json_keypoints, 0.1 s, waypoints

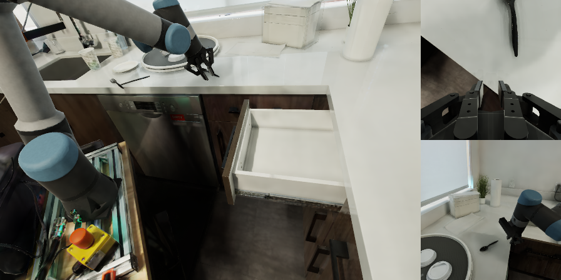R 449 -385 53, 8 -32 -94, 44 -84 32, 23. Camera -351 -446 420, 73 10 -67, -1 -99 -16
{"arm": {"points": [439.9, -346.2, 166.0, 439.3, -366.6, 45.8, 458.5, -402.7, 59.6]}}

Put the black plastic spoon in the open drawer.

{"arm": {"points": [520.0, -373.5, 166.7, 511.5, -369.3, 45.2, 536.3, -404.2, 49.8]}}
